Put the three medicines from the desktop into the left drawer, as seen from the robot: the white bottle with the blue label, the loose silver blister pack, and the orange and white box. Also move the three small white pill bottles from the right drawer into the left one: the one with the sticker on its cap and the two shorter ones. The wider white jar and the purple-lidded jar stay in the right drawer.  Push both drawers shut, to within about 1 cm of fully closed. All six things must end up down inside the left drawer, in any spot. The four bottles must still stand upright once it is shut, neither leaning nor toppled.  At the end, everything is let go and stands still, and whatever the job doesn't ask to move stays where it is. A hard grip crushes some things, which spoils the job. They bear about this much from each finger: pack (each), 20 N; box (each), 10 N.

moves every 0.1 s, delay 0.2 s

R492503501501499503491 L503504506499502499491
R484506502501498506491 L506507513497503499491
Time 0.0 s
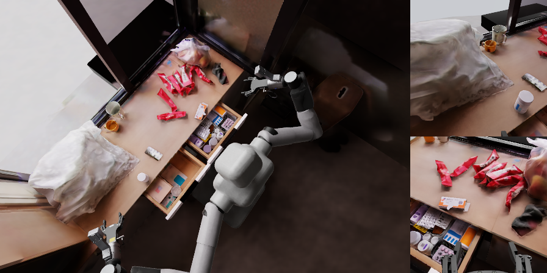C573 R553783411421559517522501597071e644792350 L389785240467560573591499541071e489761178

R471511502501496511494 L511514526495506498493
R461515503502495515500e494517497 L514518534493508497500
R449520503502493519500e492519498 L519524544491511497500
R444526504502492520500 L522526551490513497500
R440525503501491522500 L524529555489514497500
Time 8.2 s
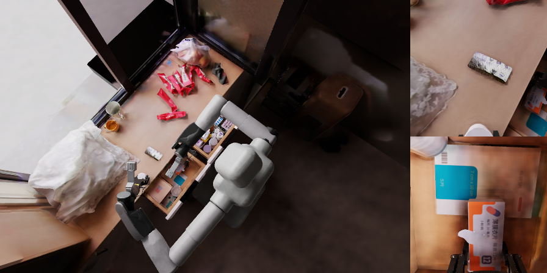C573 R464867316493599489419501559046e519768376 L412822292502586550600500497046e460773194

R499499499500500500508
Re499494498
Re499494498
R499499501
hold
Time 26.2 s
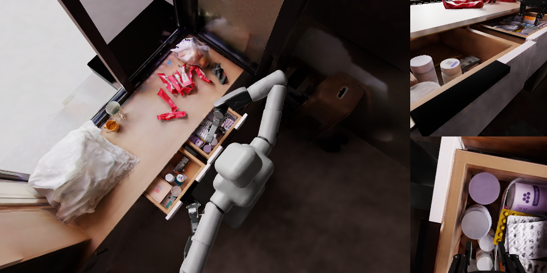C573 R514845358489597477412501547039e592754402 L480864265485547587598500518000e483760180

R503502499
hold
hold
R500505499500505500500
R501509498500511500500
R502513497500513500500
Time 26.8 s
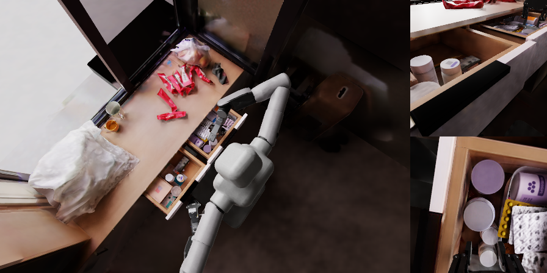C573 R517847360487597478413500549039e598760401 L480864265485547587598500518000e483760180

R502515497500513500500
R502513498499507499500
R501510499
R497505503e498506501
R495502504e498505501
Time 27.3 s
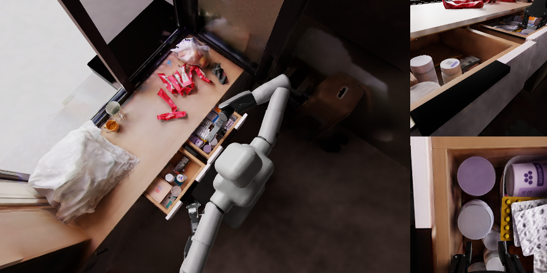C573 R517853360484597480423500564039e598763402 L480864265485547587598500518000e483760180

R495501504
R494501505
R496504504
R498508502
R499510501
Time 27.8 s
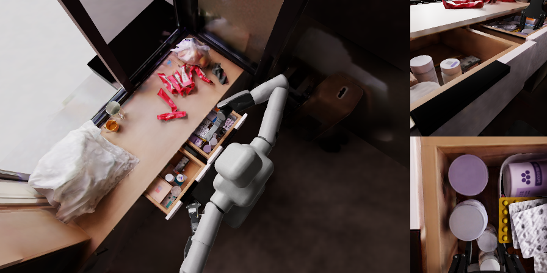C573 R515854361484597480423501563039e597764402 L480864265485547587598500518000e483760180

R501509500
R501505500
R500503500
R500502500500501500480
R500502500500501500480
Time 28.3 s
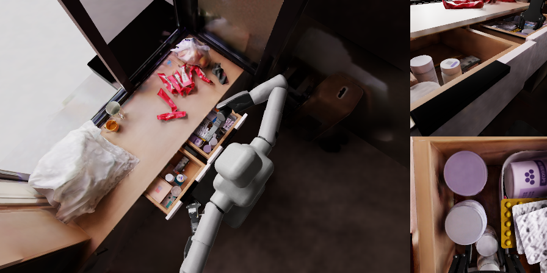C573 R515857361484597480423500564039e596765403 L480864265485547587598500518000e483760180

R501501500500500500487
R501501500500500500488
R501501500500500500488
R501501500500500500488
hold
